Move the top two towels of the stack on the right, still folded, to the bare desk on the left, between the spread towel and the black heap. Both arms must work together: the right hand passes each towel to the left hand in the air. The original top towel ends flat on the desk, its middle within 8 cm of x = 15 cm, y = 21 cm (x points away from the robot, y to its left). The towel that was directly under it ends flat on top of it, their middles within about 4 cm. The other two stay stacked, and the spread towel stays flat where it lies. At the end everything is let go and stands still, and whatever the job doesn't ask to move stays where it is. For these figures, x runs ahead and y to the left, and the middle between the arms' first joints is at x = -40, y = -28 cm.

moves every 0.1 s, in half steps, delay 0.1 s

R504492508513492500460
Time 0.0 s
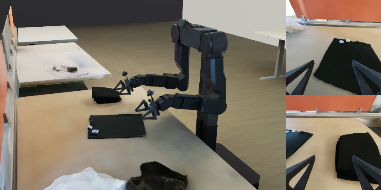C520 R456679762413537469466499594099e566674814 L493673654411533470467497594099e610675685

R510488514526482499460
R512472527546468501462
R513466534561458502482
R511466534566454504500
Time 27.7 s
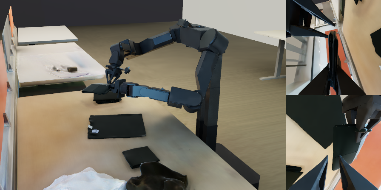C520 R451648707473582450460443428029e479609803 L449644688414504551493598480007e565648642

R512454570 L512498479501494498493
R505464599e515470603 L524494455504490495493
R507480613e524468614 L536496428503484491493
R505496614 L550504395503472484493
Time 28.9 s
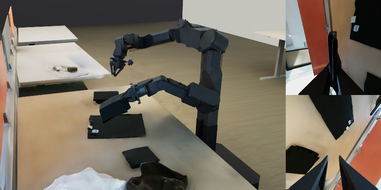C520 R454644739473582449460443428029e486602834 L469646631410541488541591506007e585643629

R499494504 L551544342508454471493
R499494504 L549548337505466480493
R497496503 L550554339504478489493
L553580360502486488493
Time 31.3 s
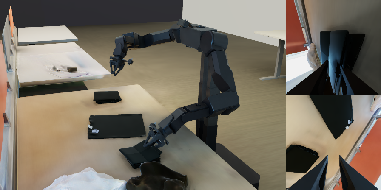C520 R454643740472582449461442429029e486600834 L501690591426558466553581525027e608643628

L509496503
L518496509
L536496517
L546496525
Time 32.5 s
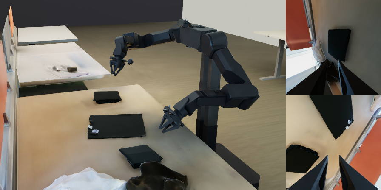C520 R454643740472582449461442429029e486600834 L519669599426558466552582525027e630632626

L504486508
L502498505
L501502503
L501504503
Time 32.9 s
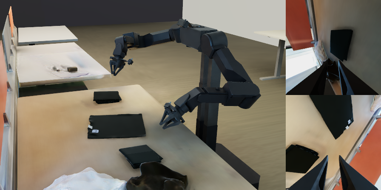C520 R454643740472582449461442429029e486600834 L520666599425557466552582524027e631631626

L501504503
L501504503
L501504503
L501504503
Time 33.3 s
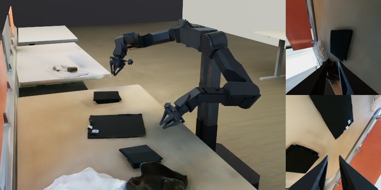C520 R454643740472582449461442429029e486600834 L520666599425557466552582524027e631631626

hold
hold
hold
hold
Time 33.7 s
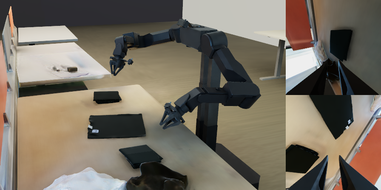C520 R454643740472582449461442429029e486600834 L520666599425557466552582524027e631631626

hold
hold
hold
hold
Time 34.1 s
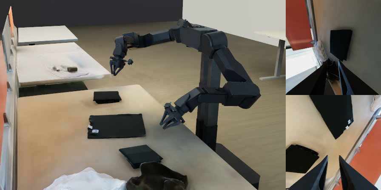C520 R454643740472582449461442429029e486600834 L520666599425557466552582524027e631631626

done
